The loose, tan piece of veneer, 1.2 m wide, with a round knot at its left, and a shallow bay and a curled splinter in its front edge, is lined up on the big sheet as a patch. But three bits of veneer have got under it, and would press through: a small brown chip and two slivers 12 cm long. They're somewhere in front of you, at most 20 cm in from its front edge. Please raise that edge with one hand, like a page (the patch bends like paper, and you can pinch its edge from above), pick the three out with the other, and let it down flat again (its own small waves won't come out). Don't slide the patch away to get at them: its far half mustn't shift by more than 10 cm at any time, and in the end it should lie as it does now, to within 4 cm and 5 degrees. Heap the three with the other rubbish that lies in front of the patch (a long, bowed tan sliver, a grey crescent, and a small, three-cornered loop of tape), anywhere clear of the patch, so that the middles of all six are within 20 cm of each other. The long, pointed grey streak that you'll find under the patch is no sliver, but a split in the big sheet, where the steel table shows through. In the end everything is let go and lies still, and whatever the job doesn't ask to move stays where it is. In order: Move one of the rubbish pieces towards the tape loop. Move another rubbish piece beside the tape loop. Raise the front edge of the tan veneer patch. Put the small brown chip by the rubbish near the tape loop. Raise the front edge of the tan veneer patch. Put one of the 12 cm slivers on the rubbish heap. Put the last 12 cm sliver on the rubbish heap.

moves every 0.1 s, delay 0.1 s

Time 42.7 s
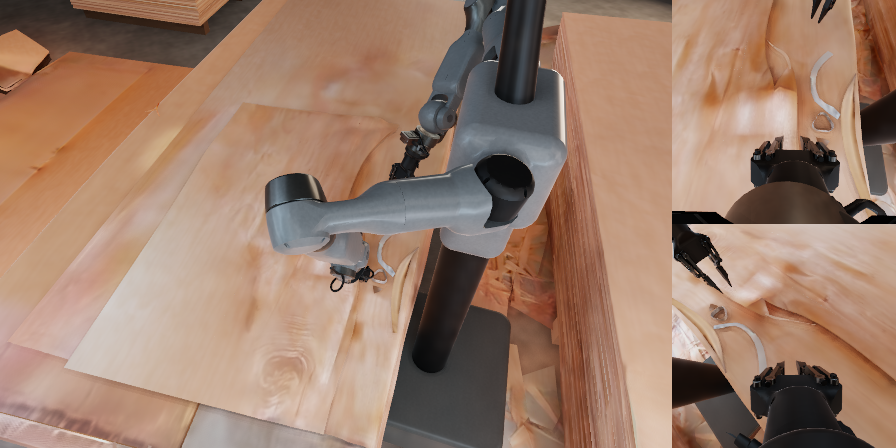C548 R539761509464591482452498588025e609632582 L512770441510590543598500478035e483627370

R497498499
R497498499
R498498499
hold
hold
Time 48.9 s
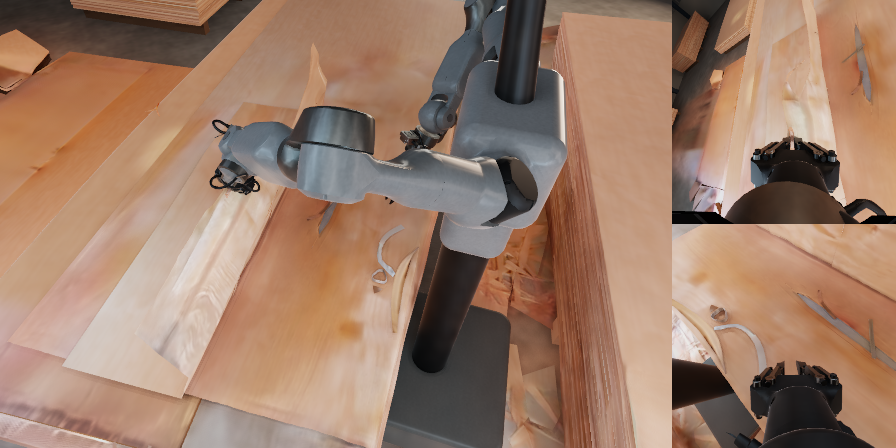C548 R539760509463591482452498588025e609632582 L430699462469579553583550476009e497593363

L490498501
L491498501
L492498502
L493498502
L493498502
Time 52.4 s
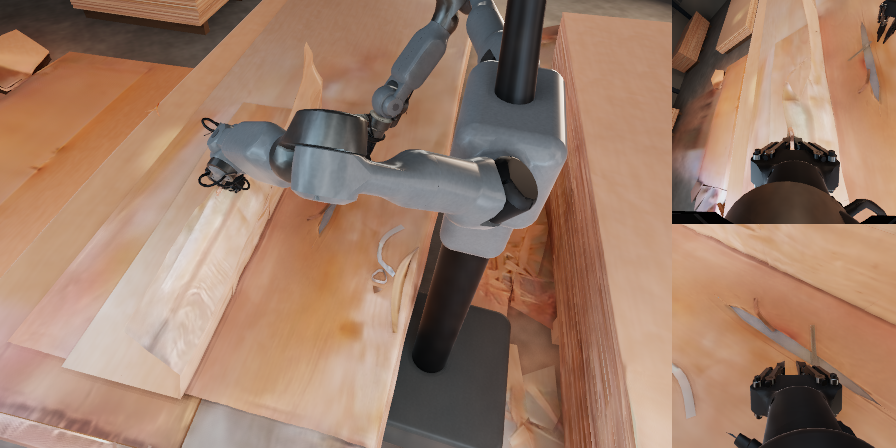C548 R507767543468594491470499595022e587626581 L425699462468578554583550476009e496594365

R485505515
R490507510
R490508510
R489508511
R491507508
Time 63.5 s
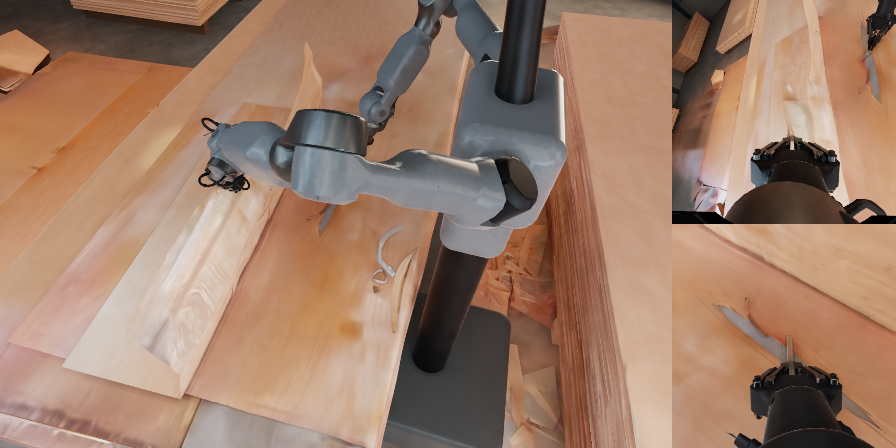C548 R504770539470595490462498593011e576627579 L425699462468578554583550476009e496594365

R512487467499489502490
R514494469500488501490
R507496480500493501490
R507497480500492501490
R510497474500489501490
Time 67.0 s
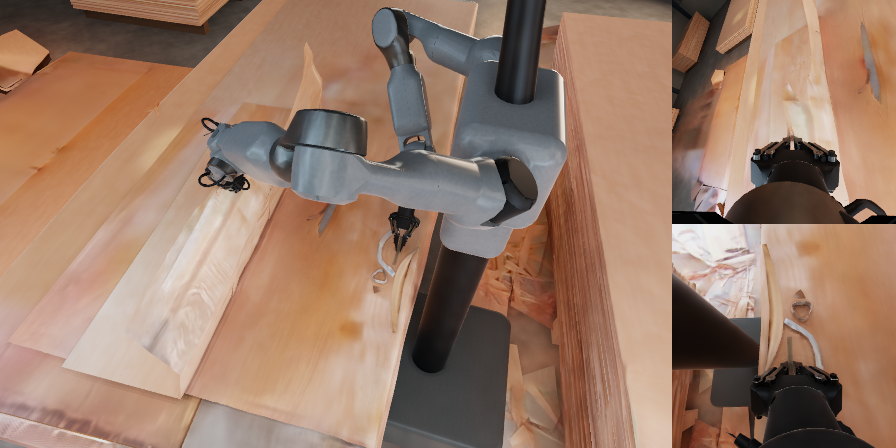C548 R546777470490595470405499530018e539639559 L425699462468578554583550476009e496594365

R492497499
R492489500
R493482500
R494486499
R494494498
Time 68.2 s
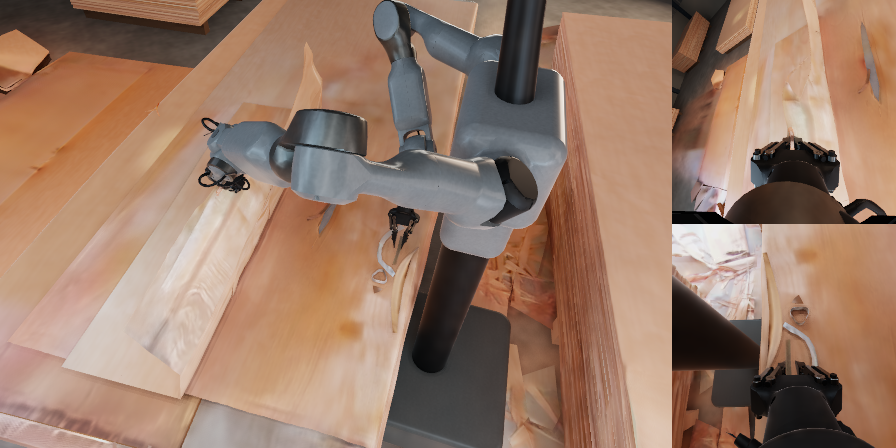C548 R544772470489594469405498530021e540634560 L425699462468578554583550476009e496594365

hold
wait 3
R485489511
R471478522500501500500
R460483528501505502500
R462493528501507502500
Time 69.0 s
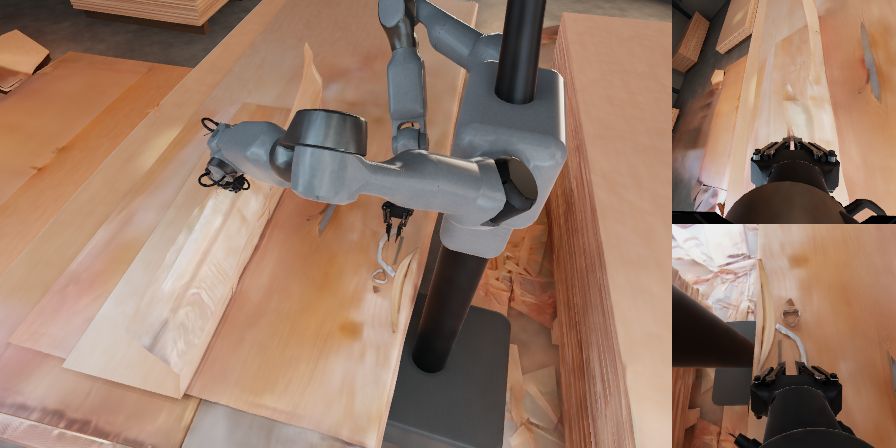C548 R535767475488594469405499532021e544627562 L425699462468578554583550476009e496594365

R470498525501507501500
R470500525501507501500
R470501525501507500500
R470501525501507500500
R469501524501507501500
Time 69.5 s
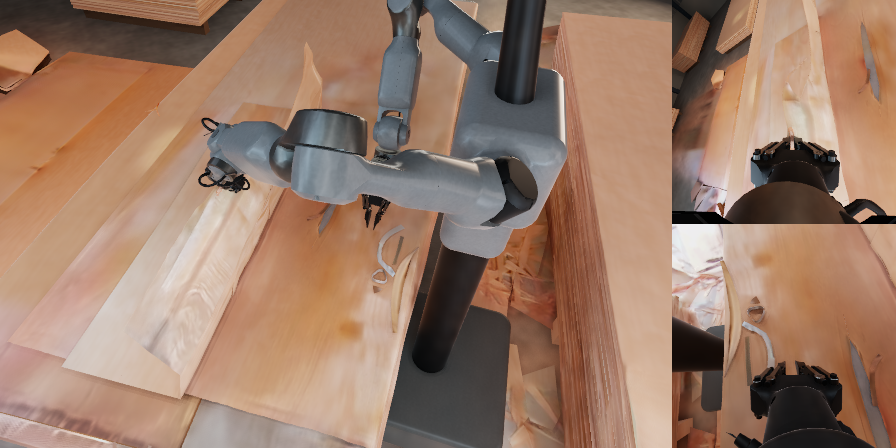C548 R521766487485594471410499543021e549622566 L425699462468578554583550476009e496594365

R469501524500507501500
R470501523500507501500e509502507
R469501524501507500500e508503506
R470501523500507500500
R471501522500507501500
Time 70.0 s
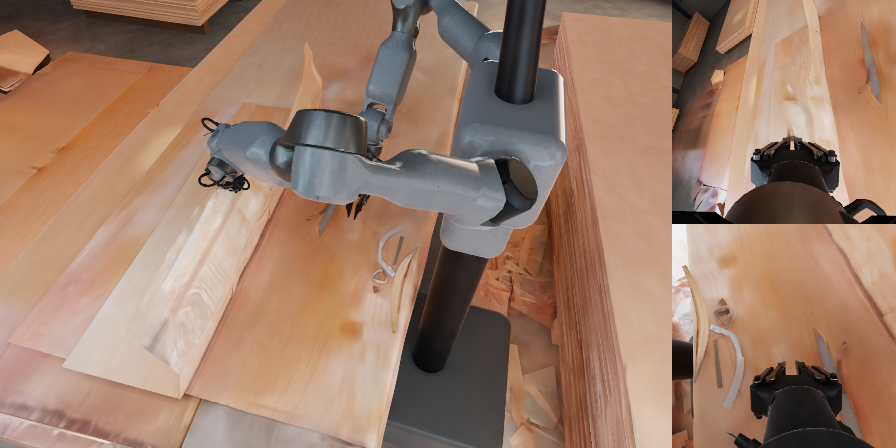C548 R506766498481594473415498553021e552621567 L425699462468578554583550476009e496594365

R472504523500506500500
R472506522500506500500
R473506521501506500500
R485504512501503500500
R488506510
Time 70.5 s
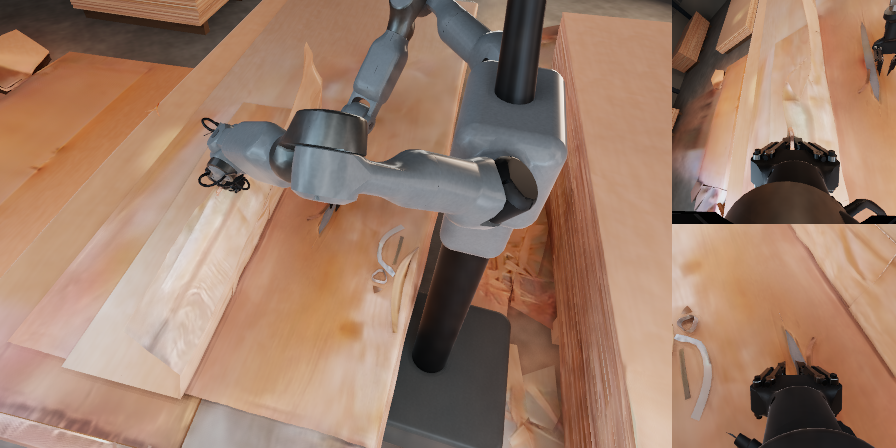C548 R493768507477594475421497561021e552623567 L425699462468578554583550476009e496594365

R489509509
R488509510
R491507508
R493506506
R495505505
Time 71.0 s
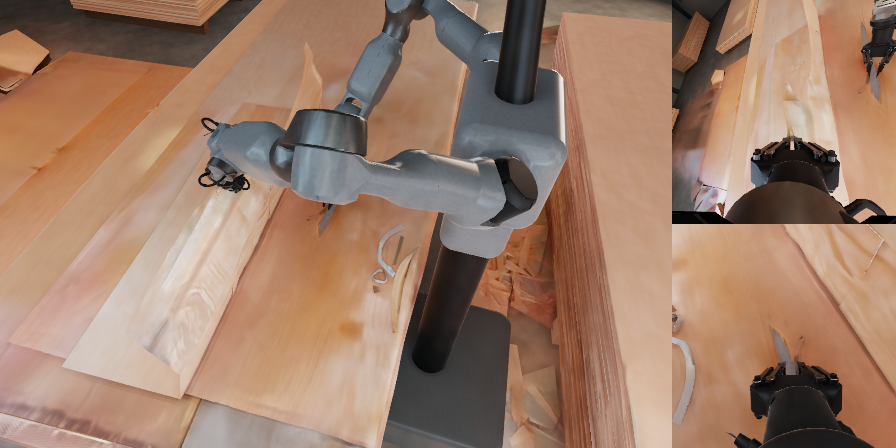C548 R488771511477594476421497562021e550624566 L425699462468578554583550476009e496594365

R496505504
R495505504
R495505504
R496504504e500506501
R499503502e501505502
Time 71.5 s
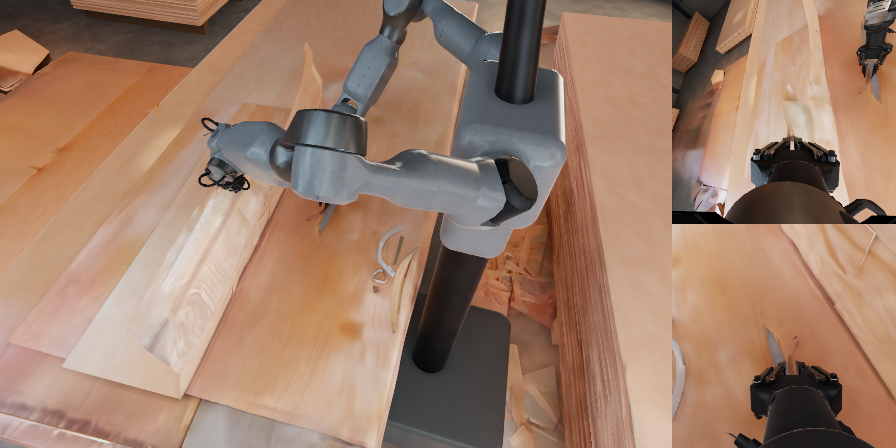C548 R485772513477594476421497561021e549625566 L425699462468578554583550476009e496594365

R500502501
R501502501
R501502501
R502502501
R501502501
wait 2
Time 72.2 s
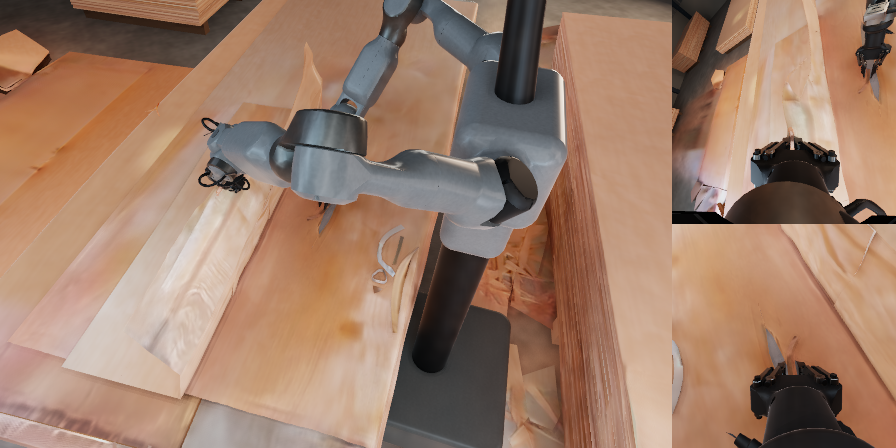C548 R485773513478594476421497561021e549627566 L425699462468578554583550476009e496594365

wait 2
R499504498
R498506496499499499500
R498507495
R497507496
R499506496
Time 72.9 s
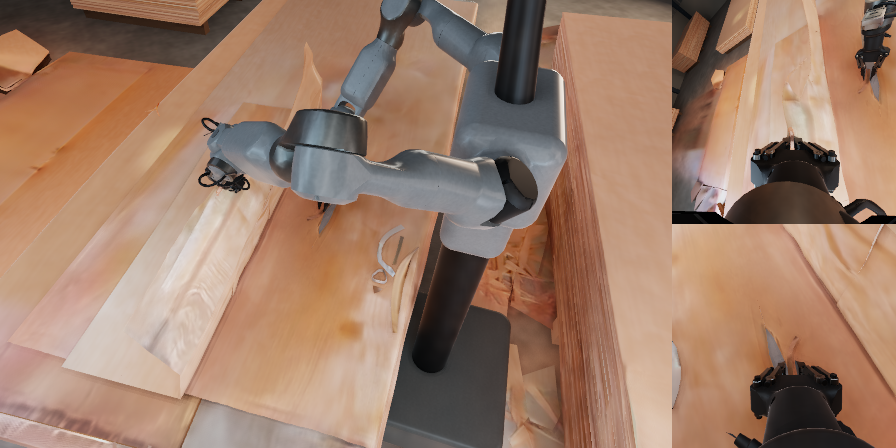C548 R485775512479594475421498561021e547628565 L425699462468578554583550476009e496594365

R499505498
R499504499
R499504499500499500493
R499503499500499501493
R500503499500500500480
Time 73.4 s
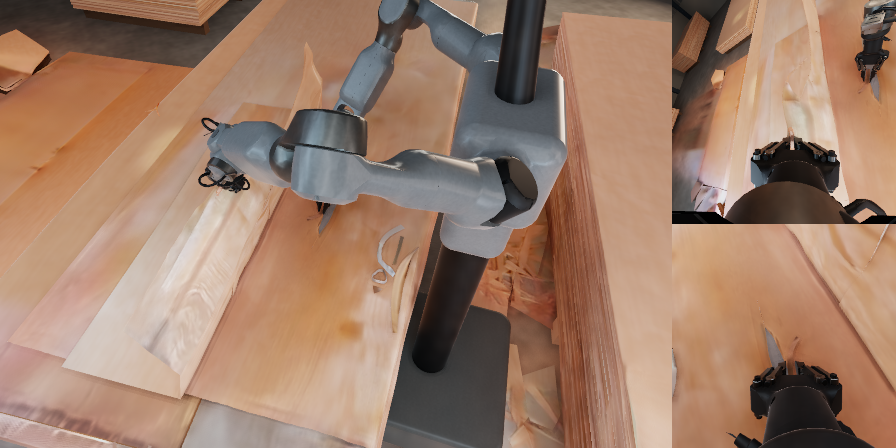C548 R484777512478594475420498560016e546630564 L425699462468578554583550476009e496594365

R502502499500500500484
R502501499500500500491
R502501499500500500491
R502501499500500499491
R502501499
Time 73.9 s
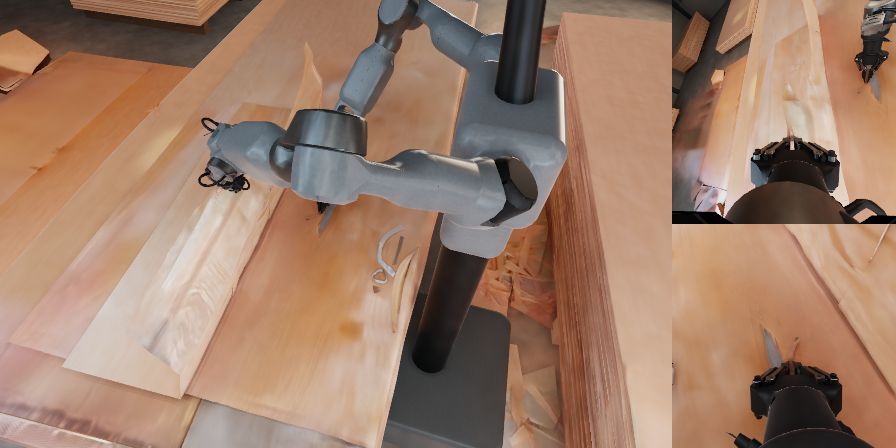C548 R484777511479594475420498560009e546629564 L425699462468578554583550476009e496594365

R502501499
R502501499
R502501499
R502501499
R502501499
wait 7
R502494499
R502488498
R508476485
R511465475
R515473466499498502491
R512485467499496502491
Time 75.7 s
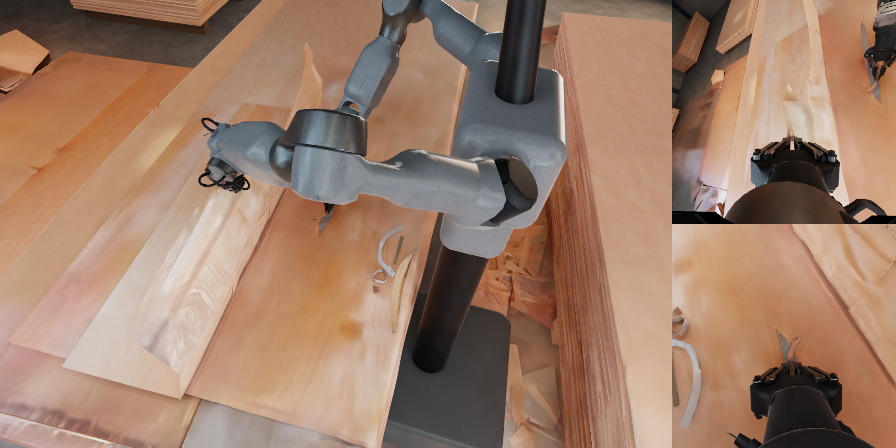C548 R490768502479595475420498559009e547625565 L425699462468578554583550476009e496594365

R515493470500497501491
R514495469500497501491
R517497467499496501491
R515498468499497501491
R516498468500497500491
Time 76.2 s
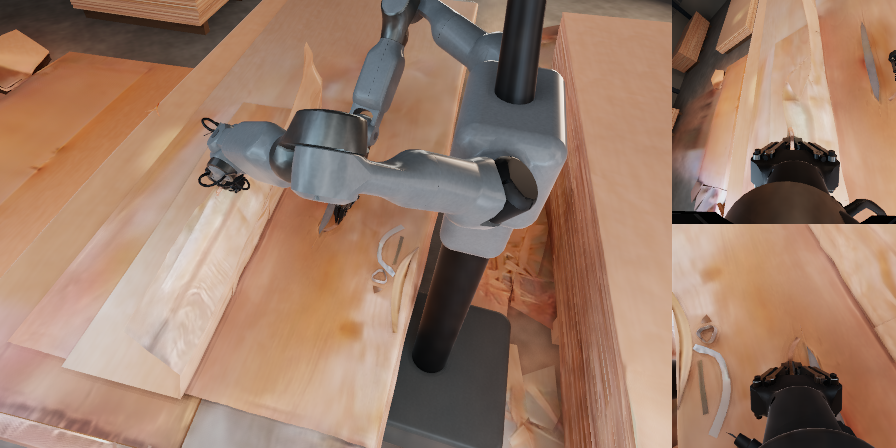C548 R501767486481595474417498555009e544626562 L425699462468578554583550476009e496594365

R516498467500497500491e483501486
R516498467499496501491
R516498468500496501491
R517499467500497500491
R516498466499496500491
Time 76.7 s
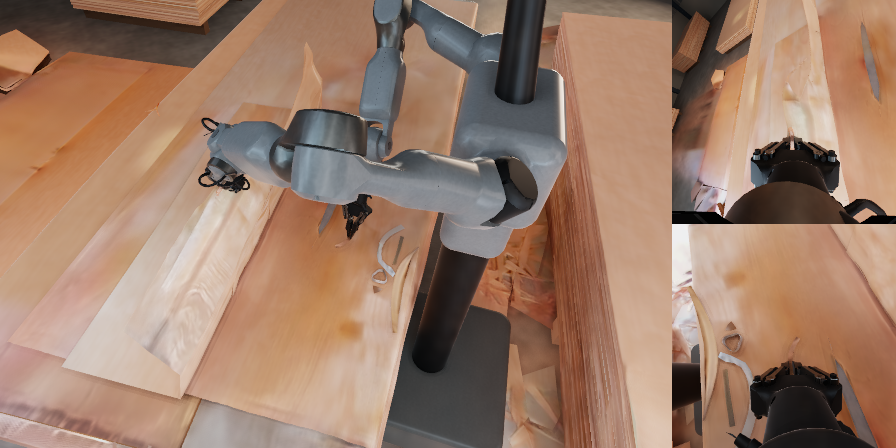C548 R509767472482595473414498551009e537628556 L425699462468578554583550476009e496594365

R517498467499496501491e481504480
R517498467500497501491e480504477
R518499469500496500491
R517499467500496500491
R516499467500497501491
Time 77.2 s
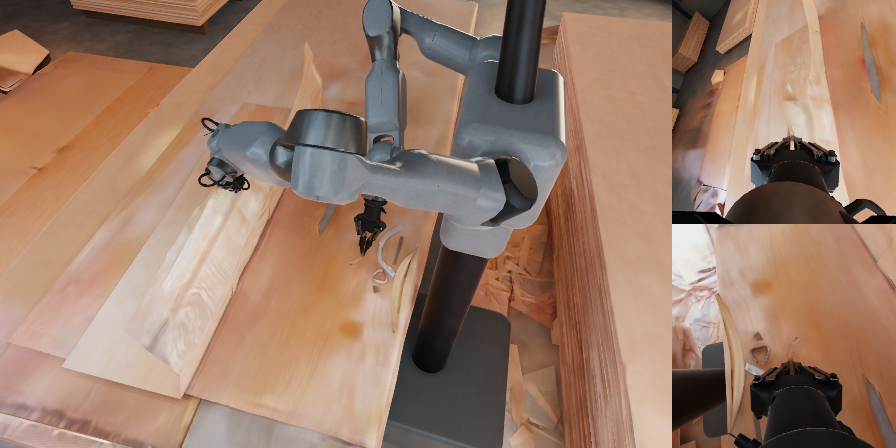C548 R518767457483595473412498547009e529633547 L425699462468578554583550476009e496594365

R517498465499496501491
R518499466499496500491
R517499466499497500491
R517500467499497501491
R515509470500497501491
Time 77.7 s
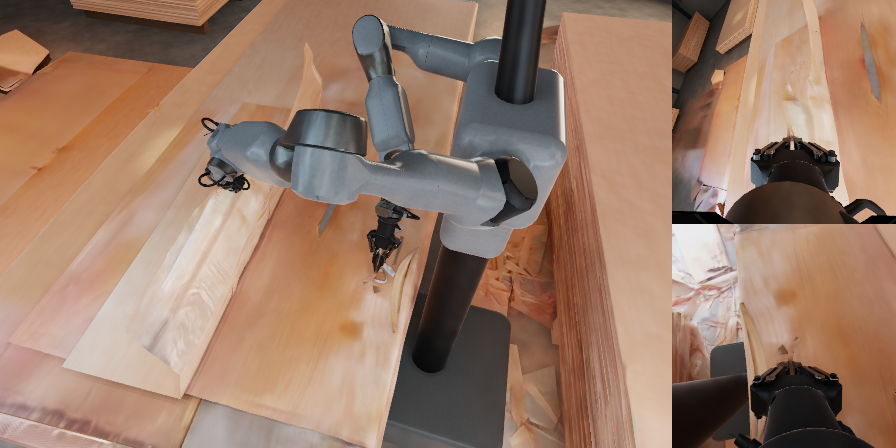C548 R527767441484595471409498542009e522641536 L425699462468578554583550476009e496594365

R513515474
R508516479e500534490
R506513483e504533497
R502511490
R497510496
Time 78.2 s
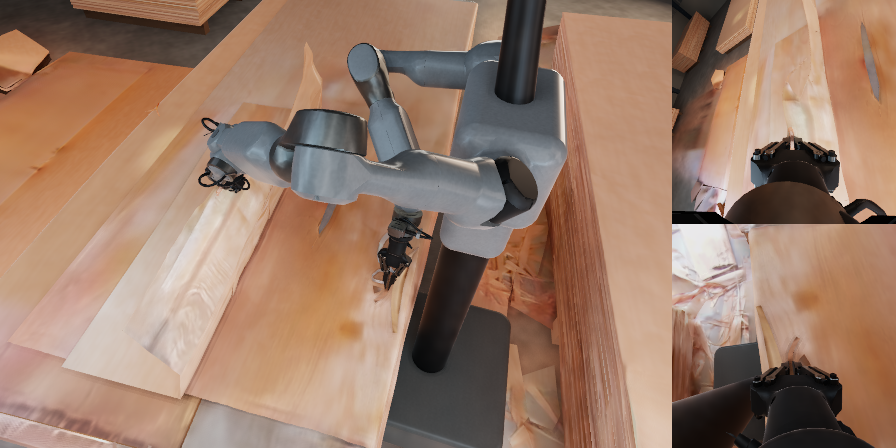C548 R534775432486595471408498540009e520654530 L425699462468578554583550476009e496594365

R494506500
R496504501e505507506
R495501501500500501514e505506507
R494499500499501501511
R493497500499501501509
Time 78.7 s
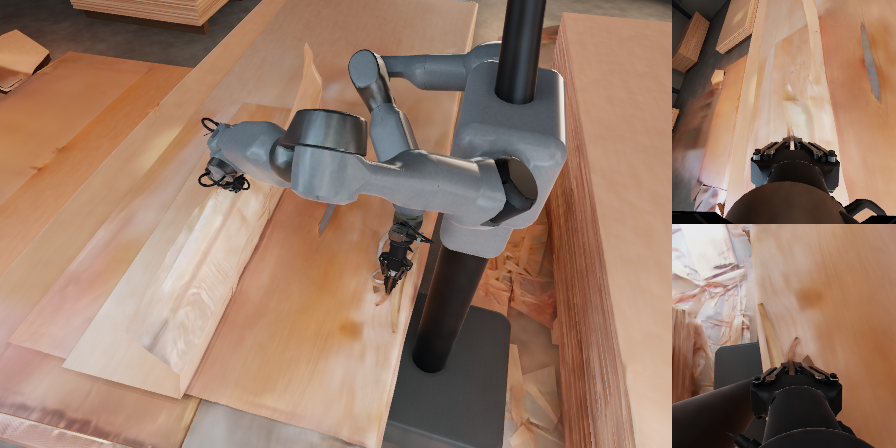C548 R534776432486595471408498540018e521657530 L425699462468578554583550476009e496594365

R495496500
R495489501
R496482501
R495486500
R495494500
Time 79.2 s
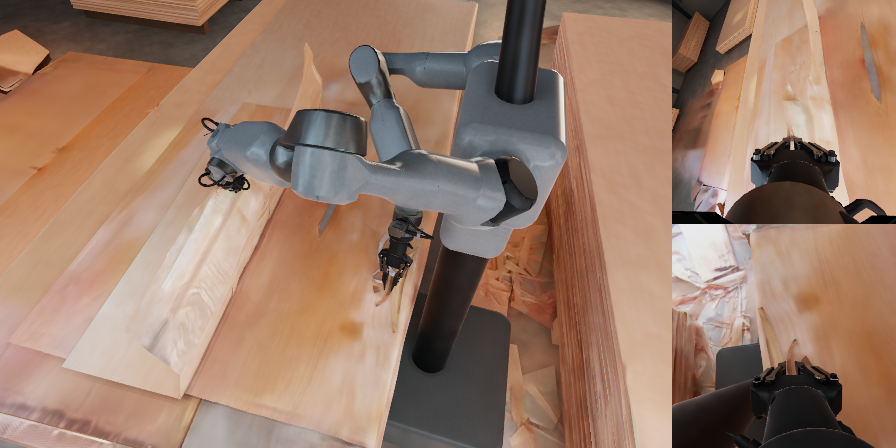C548 R534772432486594470409499540019e521655532 L425699462468578554583550476009e496594365

R496499501
R496499501
R496499501
R496499501
R496499500
R497499500
hold
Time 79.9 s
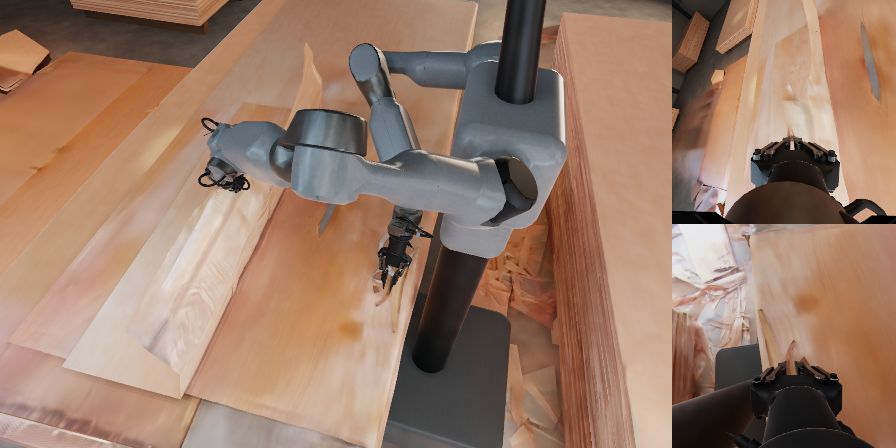C548 R533772432485594470409498540019e522654533 L425699462468578554583550476009e496594364

hold
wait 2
R502488509 L508500498
R504476518 L515500497
R504474519 L517500496
R504481524500500500510 L524502495500500499492
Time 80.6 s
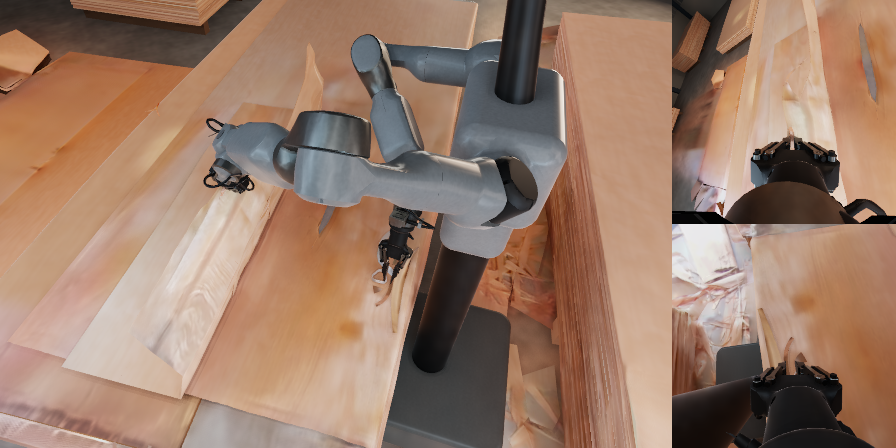C548 R533765437485594470409498540019e524648538 L429699461468578554583550477009e497594362

R506486531499500500510e511468523 L532503493499500497493
R506490533500501500507e511468520 L533504493499500496492
R505492536501501501511 L531505493499500495492
R506492535500501500509 L533507492498500494493
R507494534500502499506 L531507493498500494493
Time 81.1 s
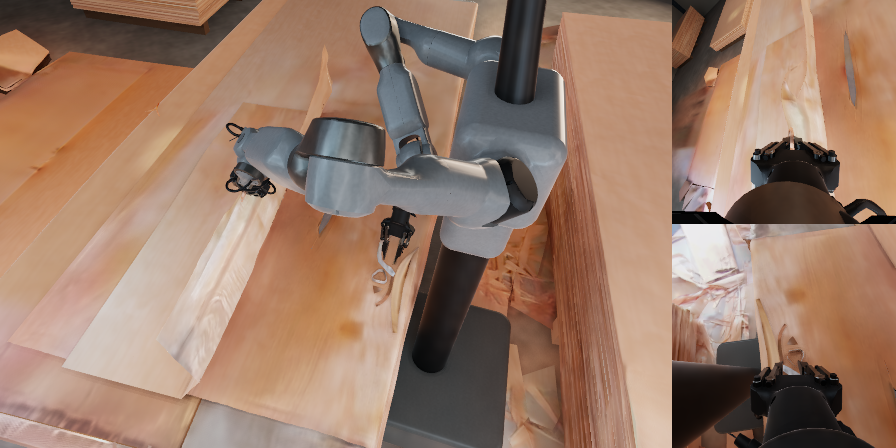C548 R536759452484594469408498540036e531635549 L444700458474581552587543477009e501593356

R505493534499502500511e523472523 L530510493498500494492e503505489
R507493536499501500510e527469523 L530514493498500493492e501508489
R505494536501501500507 L528514494499501494492
R505493535500502500511 L528516494499500494492
R506492535499502500509 L529520493498500493492
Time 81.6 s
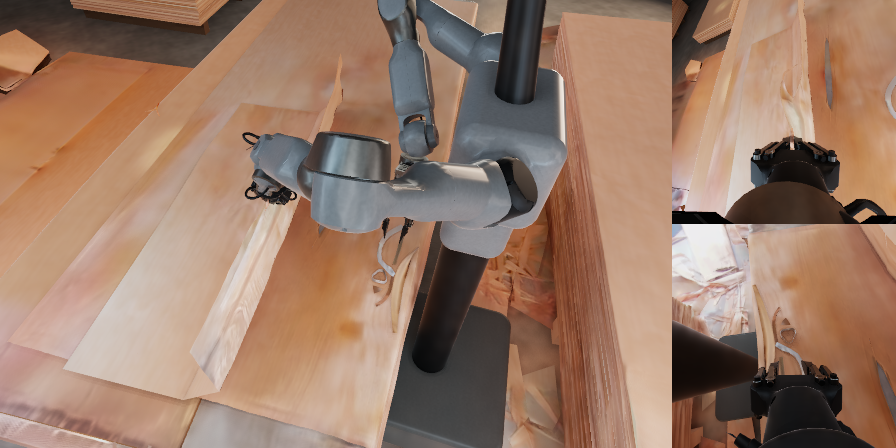C548 R538756467483593467409498541049e545623561 L458706454482585550591533476009e502594352

R505493534500503500506 L527520494498500493492
R504493534500503501511 L525521494498500493493
R506492535499502500510 L524524494498500492493
R506493533499502500507 L522523494498500493492
R501496519 L521525495498500493492
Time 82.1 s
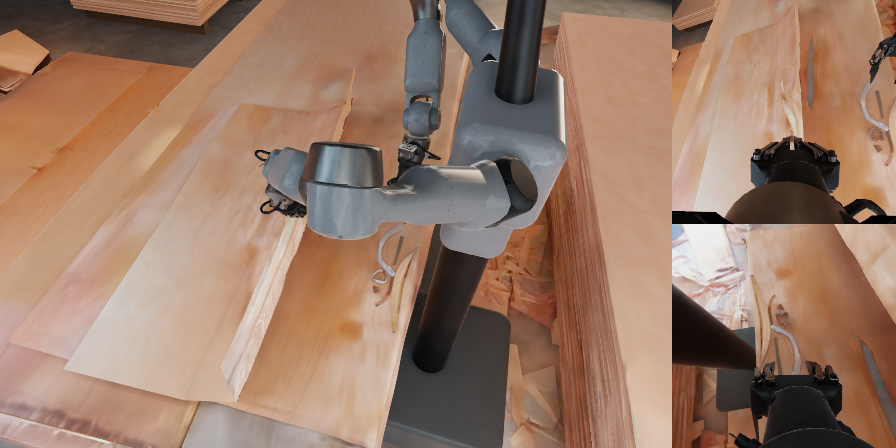C548 R541752484482593466409498542064e561613570 L470717451493588547595521475009e500598353

R500499506 L522529495498500492492
L519527495498500493492
R502500499 L518527496498500493492
R502500499 L520528496498500493492
R502500499 L517524496498500494493
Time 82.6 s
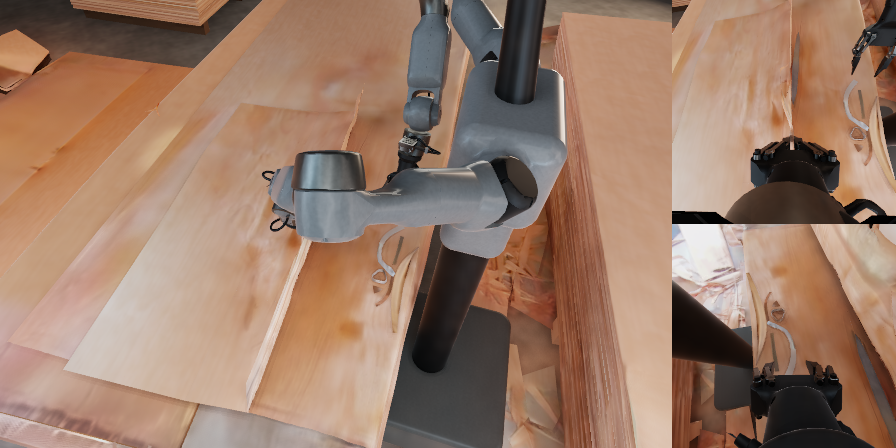C548 R541752486481592467410497543064e566611572 L480731449504590544597508475009e495603355

R502500499 L519522495499500495493
L524523494499499496492
L525521494499500496492
L527518494
L528519493500499499492
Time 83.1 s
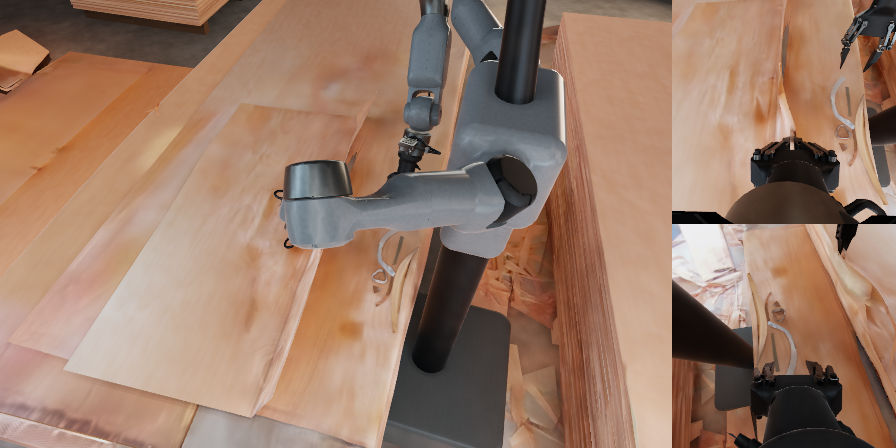C548 R541752486482592467410498543064e566611572 L491742446509590543597502476009e492610356

L526515494e499514493
L525517494
L524520495
L523517495
L520519495
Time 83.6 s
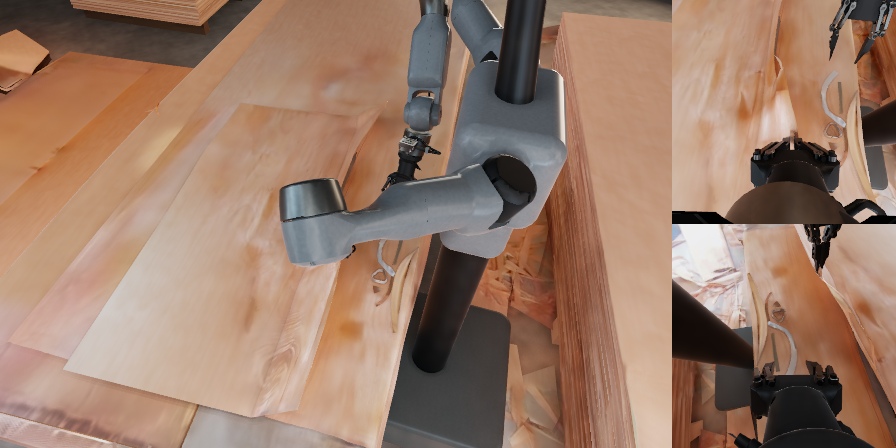C548 R541752486482592467410498543064e566611572 L501750444510590543597501477009e490617356

L519525496
L520522495
L517524496500500499492
L513527498
L513524496
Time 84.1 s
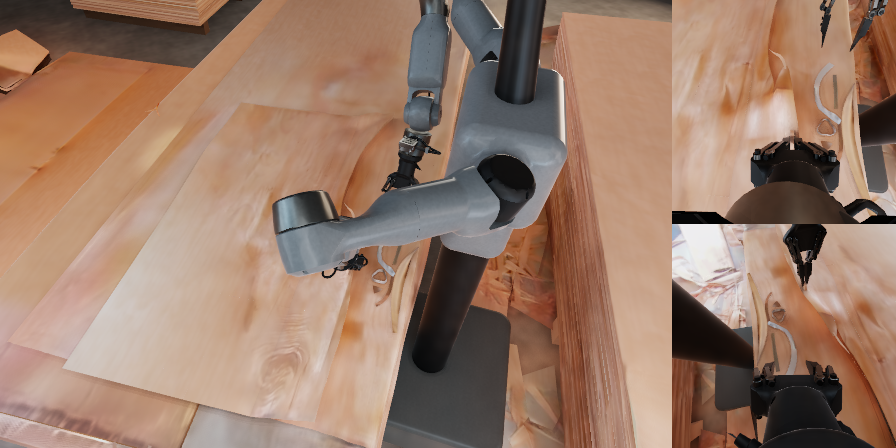C548 R541752486482592467410498543064e566611572 L509762442509590544597501477009e488625358

L507519498
L505517499
L504516499
L504513500e499513501
L503510500e499511500
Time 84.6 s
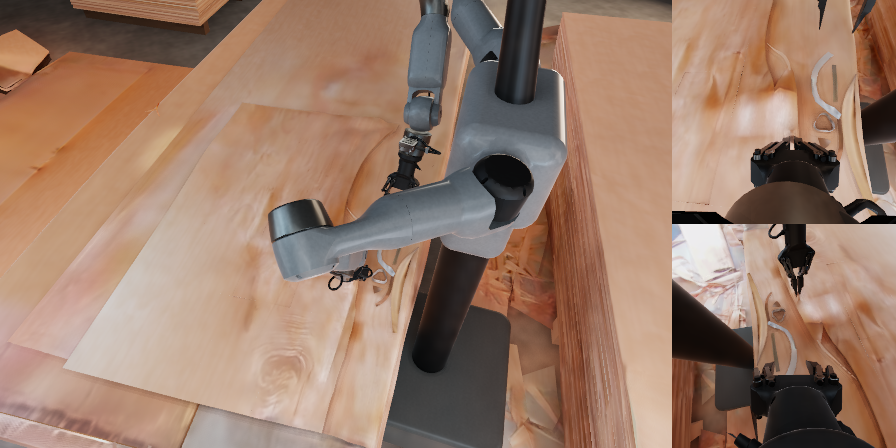C548 R541752486482592467410498544064e566611572 L511770441510590543597501477009e486632360

L502508500
L501505500
L501504501
L501504501
L501505501
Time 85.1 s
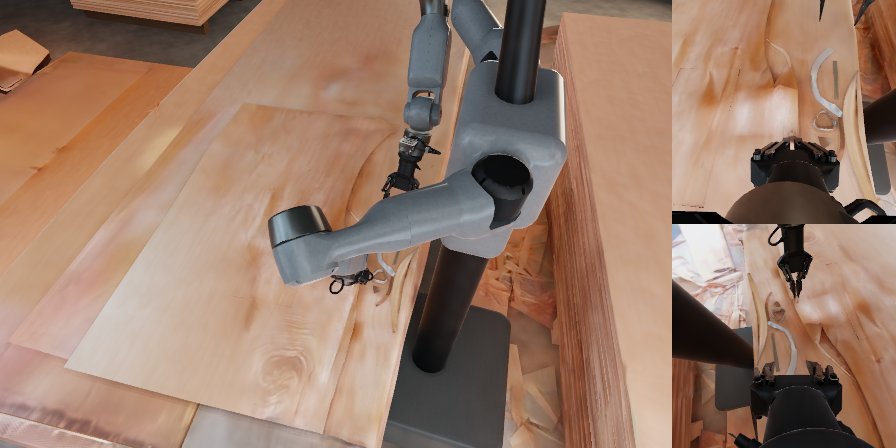C548 R541752486482592467410498544064e566611572 L511773441510590543597501477009e485635361

L501505501
L501505501
L501503501
hold
hold
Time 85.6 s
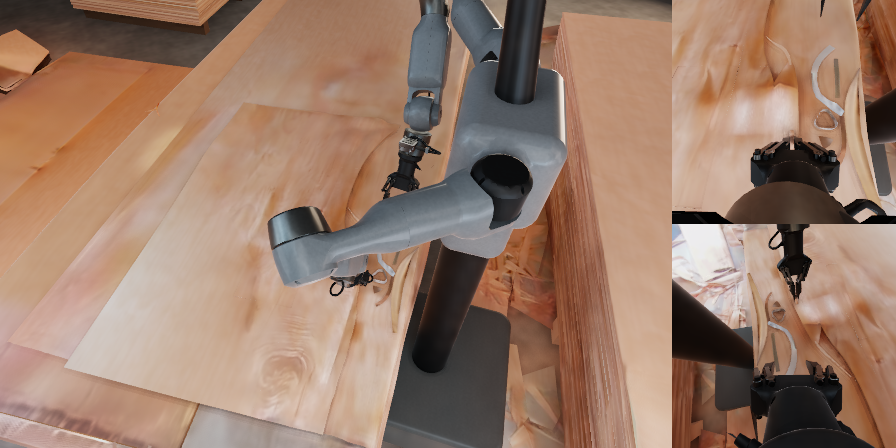C548 R541752486482592467410498544064e566611572 L511775441510590543597501477009e485636361

hold
L501500501500500500514
L501499500500500500514
L500497500500500500513
L500496500500499500506
L500487500
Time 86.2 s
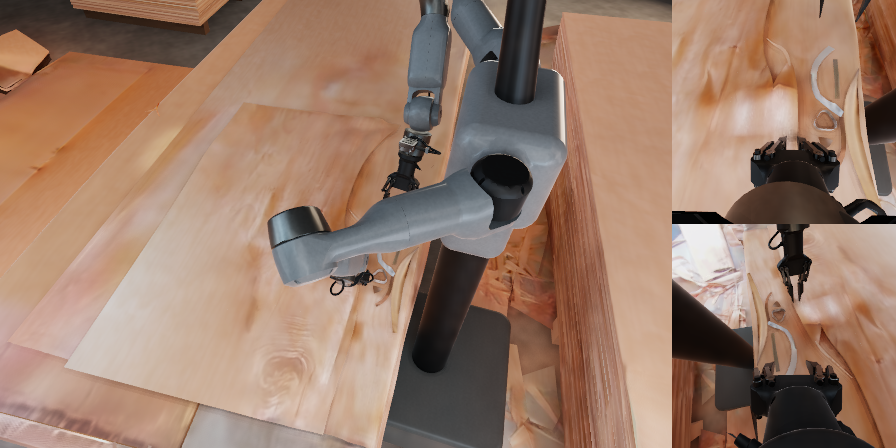C548 R541752486482592467410498543064e566611572 L512773441509590543597501478024e487633359

L500478500
L502464490500500500519
L505456479500500500519
L505454472500500499526
L505456468500500499517
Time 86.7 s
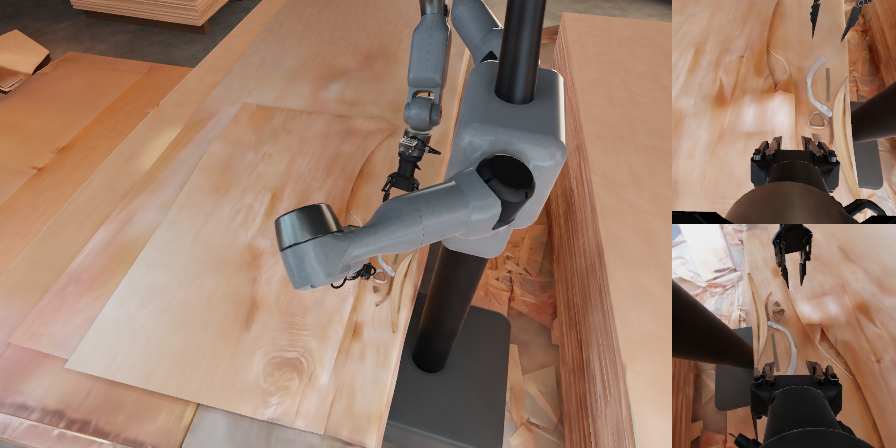C548 R541752486482592467410498543064e566611572 L513757434510590543597500477048e494623348

L502459466500500500523e549472447
L502460465500500500516e558477446
L501476481501499500509
L500492496
hold
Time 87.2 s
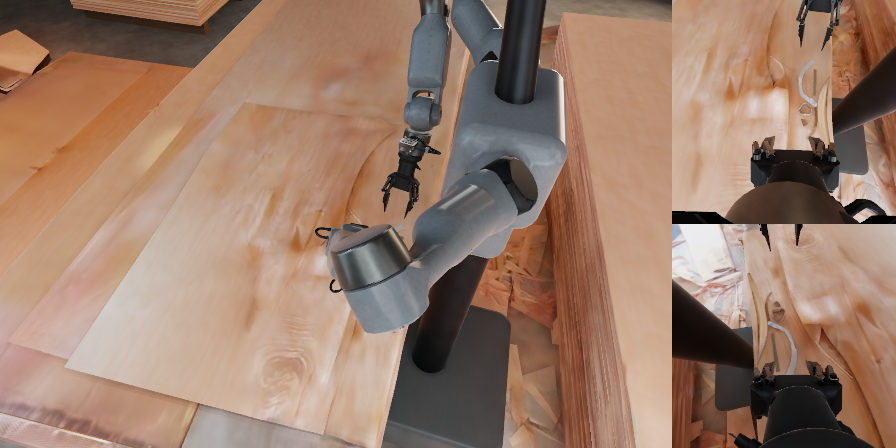C548 R541752486482592467410498543064e566611572 L513743421510590543597500477071e512612330

hold
hold
hold
hold
hold
